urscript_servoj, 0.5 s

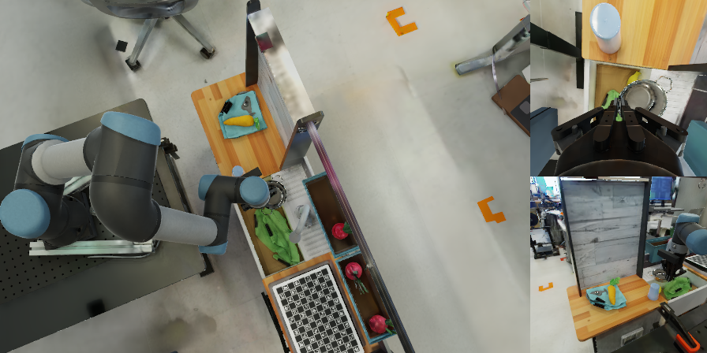R joints -205 -42 110 -161 -88 -125, 579 -121 49, 5 0 -100, 98 17 5, 5. Camera 533 -297 1481, 6 17 -98, 94 -33 0
servoj([-3.5856, -0.7336, 1.9182, -2.8021, -1.5440, -2.1865])
rq_move(239)

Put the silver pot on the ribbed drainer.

servoj([-3.5737, -0.7128, 1.8713, -2.7745, -1.5445, -2.1731])
rq_move(255)
